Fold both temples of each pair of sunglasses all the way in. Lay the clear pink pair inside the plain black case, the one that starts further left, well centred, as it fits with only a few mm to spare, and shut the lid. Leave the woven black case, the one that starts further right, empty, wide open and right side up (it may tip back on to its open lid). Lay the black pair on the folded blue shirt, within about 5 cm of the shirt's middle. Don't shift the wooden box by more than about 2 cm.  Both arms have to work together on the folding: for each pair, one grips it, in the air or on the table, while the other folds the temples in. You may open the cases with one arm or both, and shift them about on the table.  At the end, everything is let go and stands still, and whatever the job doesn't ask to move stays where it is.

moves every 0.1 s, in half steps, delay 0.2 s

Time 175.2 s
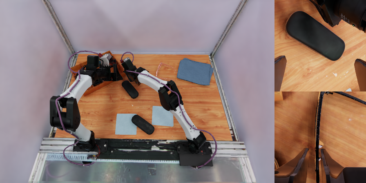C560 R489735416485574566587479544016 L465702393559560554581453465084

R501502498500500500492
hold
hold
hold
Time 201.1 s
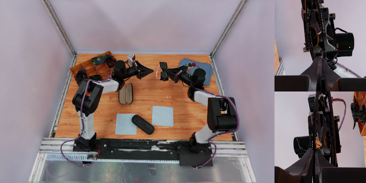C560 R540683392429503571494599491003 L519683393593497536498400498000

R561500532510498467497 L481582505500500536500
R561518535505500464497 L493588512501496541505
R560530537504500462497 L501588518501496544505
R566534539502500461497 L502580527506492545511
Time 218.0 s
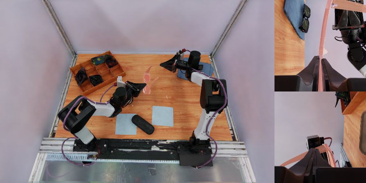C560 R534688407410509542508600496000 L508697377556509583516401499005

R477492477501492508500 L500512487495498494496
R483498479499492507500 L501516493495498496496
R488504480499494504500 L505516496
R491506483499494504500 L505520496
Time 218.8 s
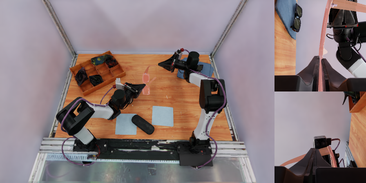C560 R531686405409504540504600497000 L507695375555505583510400500005

R499500494 L502522501
L499514502
L499504502
hold
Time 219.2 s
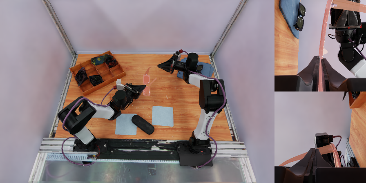C560 R530687404408504538503600497000 L507698375555507583511401501005

hold
R470492502
R442486503
R415482505
R431482510
R437476512502508501500
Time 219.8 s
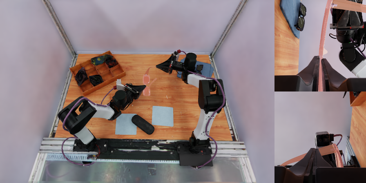C560 R525687402407504535503600497000 L507698375555507583511401502005

R441472515500512500500
R443472514500512500500
R456470481503510500500
R479468456503510500500
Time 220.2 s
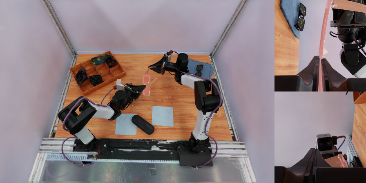C560 R514686400406505534504600496000 L507698375555507583511401502005

R499468462503512500500
R507470449506510502500
R500476442510508503500
R497490445506508502500
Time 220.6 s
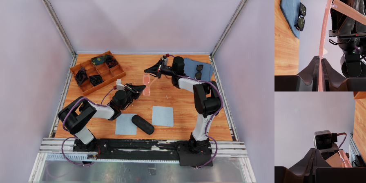C560 R509686394406507534505600493000 L507698375555507583511401502005

R493508447506506502500
R492516455510508503500
R494520462513508503500
R492522474513508503500
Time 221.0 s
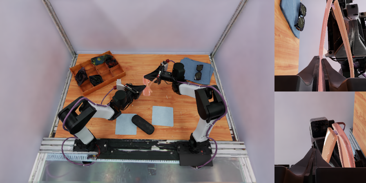C560 R508690384406508534505600492000 L507698375555507583511401502005

R491518488513506503500 L502492501
R494510498510506503500 L502484501504500495496
R496510502506504502500 L500484500504500495496
R523478487 L500484500504500495496
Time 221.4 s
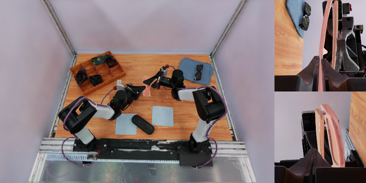C560 R507694379407505536504600496000 L507700374555510583513401504005

R549446470 L502484501504500495496
R565442446 L502484501504500495496
R568442432 L500488500
R563460425
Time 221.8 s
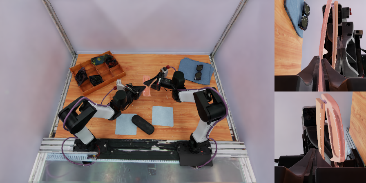C560 R509692376407504536503600497000 L507699374555509583512401503005

R543488445
R528500441494502498500 L500504500
R518500435495502496500 L500504500
R514502417 L500504500
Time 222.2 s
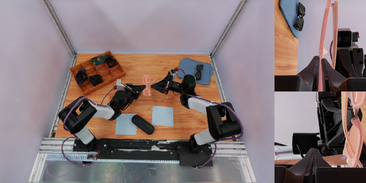C560 R518685364407502537502600499000 L507698375555507583510401501005

R510494442 L500504500
R496494444 L500504500
R483502441497504498500 L500504500
R483510444492506497500
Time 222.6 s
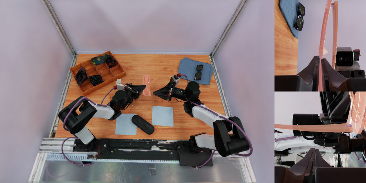C560 R520683353407502536502600499000 L507698375555507583510401501005

R464498465497508498500
R447492494497512498500
R446500534492512497500
R457496568492514497500
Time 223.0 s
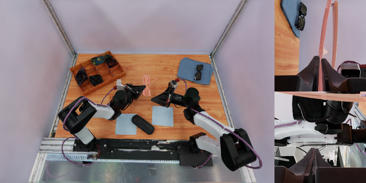C560 R515682342406502533502600501000 L507699374555508583511401502005

R480484606498516499500
R495472618504516501500
R506468591508512503500
R505474585512508504500
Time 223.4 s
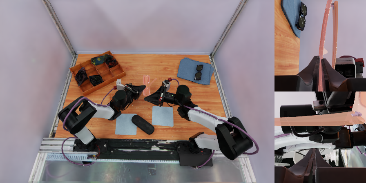C560 R508686348406508533506600493000 L507699374555508583511401502005

R501484580512504504500
R501488574512502504500
R500500568512502504500
R499500553514502505500
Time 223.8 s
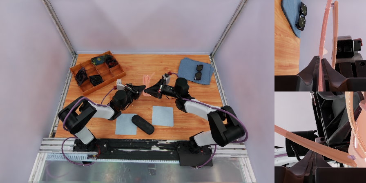C560 R508687361407508537506600492000 L507699374555508583511401502005

R498500549515500504500
R500500546515502504500
R502492542515502504500
R503492535515504504500 L500496500
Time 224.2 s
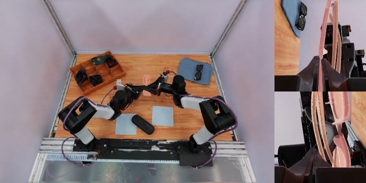C560 R507692367407509536506599491000 L507699375555508583511401502005

R503496532510506503500 L500494500
R503502528509506502500 L501492498
R503506528507508501500 L503492500
R503512528504508501500 L503492500
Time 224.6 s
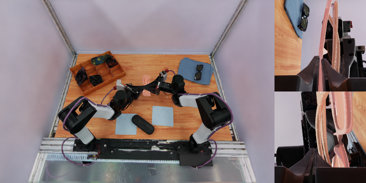C560 R506693369406505535504600495000 L507700375554509584512401503005

R503516528503508500500 L503490500
R503516525500508497500 L503490500
R504514524497508498500 L504490498
R504512524497508498500 L504488498
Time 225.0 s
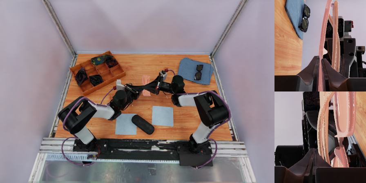C560 R506693369406503534502600499000 L507700375554510584513401504005

R504514524497508498500 L504488498
R506514525495508496500 L504488498
R507514523495508496500 L504488498
R506514522495508496500 L504488498
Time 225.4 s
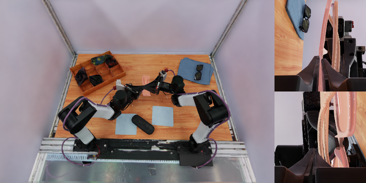C560 R506693369406502534502600499000 L506700375553510584513401504005

R507514521495508496500 L505488496
R506514518495508496500 L505488496
R505514514495508496500 L505490496
R504514511495506496500 L505488496
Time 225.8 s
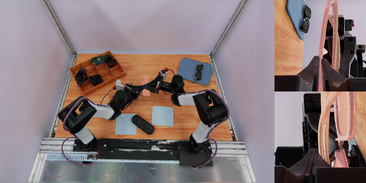C560 R506693370406502534502600500000 L506700375553510584513401503005

R504512508495506496500 L505488496
R504510508498506496500 L505488496
R502510507498504496500 L505488496
R504510505 L505486496
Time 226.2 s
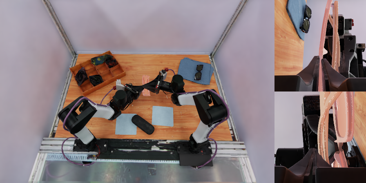C560 R506694371406502535502600499000 L506700375553510584514401504005

R502508504 L504486498504502495496
R503508502 L504486498504502495496
R502508501 L502486497
R502508501 L504486498
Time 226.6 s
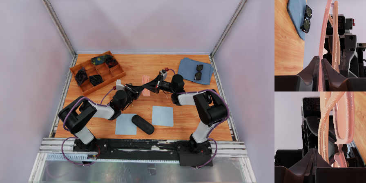C560 R506694372407503536503600499000 L506701375553511584514401504005

R502508501 L504486498
R502508501 L502486497
R502508501 L502486497
R502508501 L504486498
R502508501 L504486498
R500508500 L502486497
R507496501 L502486497
R513484500 L502486497
R532466502 L491488498
R553448503 L478490498
R578454505 L460496502
R586464496502494501500 L435510508499494504496
R579478483503486502500 L418526517497488510496
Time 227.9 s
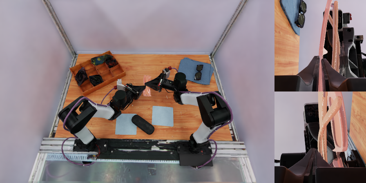C560 R512691375409505541504600496000 L508698373558506581510400501005

R559480460512478494514 L409554526491484531496
R536474434524470488507 L412594528479484552496
R508466428527466491511 L431632527469484559496
R493452434530468498500 L448654525462484559496
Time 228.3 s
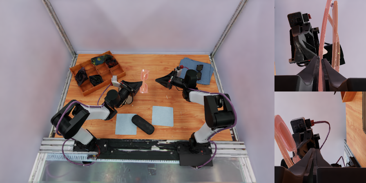C560 R527694381413512548508599490005 L503682372561488578497401487005

R485450445525470504505 L460668525458484554496
R484454452521474506500 L465670526456482550496
R484450455519474508500 L461658528460480545496
R485448458521476509500 L459654529461478543496
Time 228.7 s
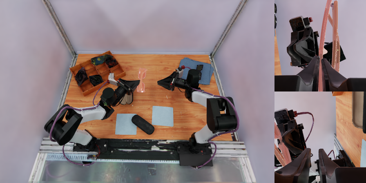C560 R529695378412516545514599493011 L500681372563490577503401485005

R485450461521478509500 L462648526462480542496
R478462447528476494500 L456634521465484551496
R474480436533478480500 L452604516469490559496
R468500427536478467508 L450576512475496564496
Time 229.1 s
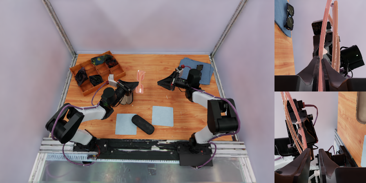C560 R528691375410512541513599499011 L497690374560500580513401490005

R465516425535480459508 L454550507480502565496
R469534433531486453513 L461538505481506564496
R471542439530490452508 L461544498480508565496
R475540445531492451512 L459554491476510567496
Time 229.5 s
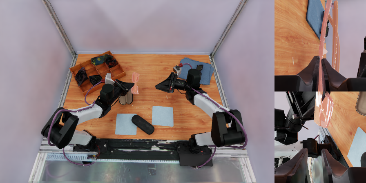C560 R524687364407516534524595521020 L489696378552518583538407496005

R477536449534492450508 L456554488476510567496
R477532452535492449513 L454548487476510567496
R478528453538494448508 L451542488477510566496
R479524456538494448513 L448540485477508566496
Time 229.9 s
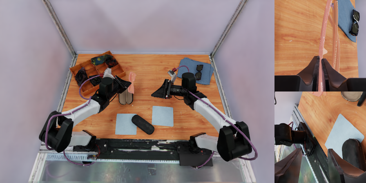C560 R519691353410530532541583538034 L484698381547534582561421497005

R482524458539496450508 L444540487478506567496
R484522462539498450513 L440542486478504567496
R485522463539498450508 L437544486477504568496
R485518463539500450513 L434546487477502568496
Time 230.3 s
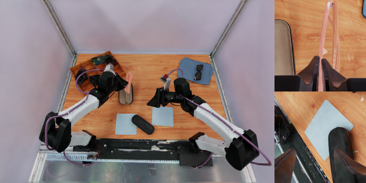C560 R514694342416544532554564555049 L480699382540546579579439495005

R485514468541500451508 L434542487477502568496
R486512469542502452512 L439536483480500558496
R490510477540504455508 L449530481480500548496
R496508492533506465505 L460526476483498535496
